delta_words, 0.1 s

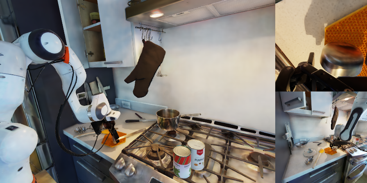R -194 528 803, 18 98 10, -49 0 87, 88. Camera 562, -2 25 97, 100 8 0

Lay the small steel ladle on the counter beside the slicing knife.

R down 1 away 1 tipaway 0 close 1
